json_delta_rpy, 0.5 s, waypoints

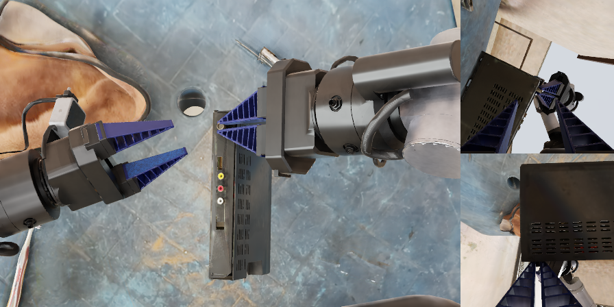R 355 -12 229, 21 63 -75, -98 19 -11, 9. L 357 53 210, 20 -98 8, 39 15 91, 57. Camera 163 18 1051, 19 -3 -98, -17 -98 0

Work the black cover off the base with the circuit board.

{"right": {"position": {"x": 14.7, "y": 5.2, "z": 38.8}, "rotation": {"roll": -1.4, "pitch": -25.2, "yaw": 12.5}, "grip": 0.00}, "left": {"position": {"x": -0.2, "y": -0.1, "z": -0.1}, "rotation": {"roll": 0.0, "pitch": 0.0, "yaw": -0.1}}}
